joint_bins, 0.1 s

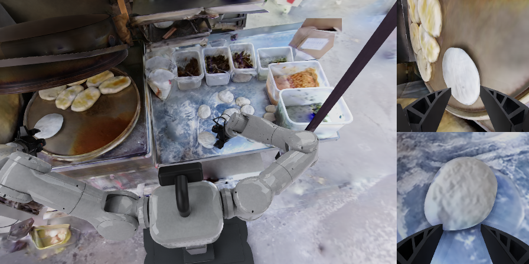R joints -3 -30 -25 -98 55 33 28, 422 -181 15, 17 39 -91, 92 -40 0, 50. L joints -68 -47 139 -80 -44 -40 8, 427 642 250, 75 4 -67, -66 -3 -75, 49. Camera -176 -39 1180, 50 -3 -87, -11 -99 -3

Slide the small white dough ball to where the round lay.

127 122 130 131 131 130 125 142 128 128 128 128 128 128 128 141
